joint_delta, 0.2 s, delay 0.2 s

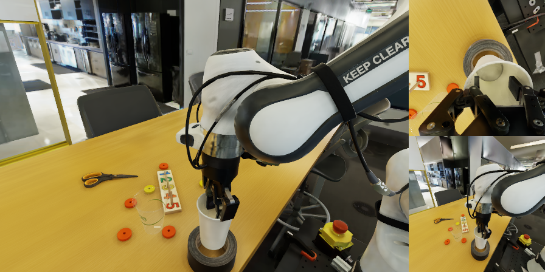R joints 20 -26 6 -158 4 132 -40, 327 159 142, -1 0 -100, -88 47 1, 52. Camera 112 459 516, 59 -68 -44, -74 -67 5

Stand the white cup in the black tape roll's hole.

R499520501490499535500501
